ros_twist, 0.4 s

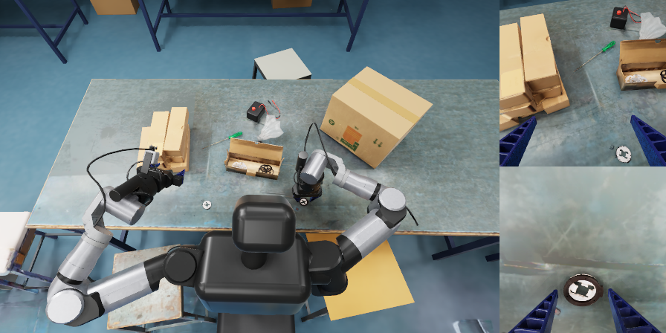R 319 -226 17, 1 0 -100, 6 -100 0, 54. L 345 314 264, 79 -23 -57, -27 -96 2, 103. Camera -123 -6 1112, 49 2 -87, 2 -100 -2

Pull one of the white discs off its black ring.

right_twist: {linear: {x: 0.000, y: 0.001, z: -0.011}, angular: {x: 0.00, y: 0.00, z: 0.00}}
right_gripper: {position: 0.053}
left_twist: {linear: {x: 0.000, y: 0.000, z: 0.000}, angular: {x: 0.00, y: 0.00, z: 0.00}}
left_gripper: {position: 0.103}
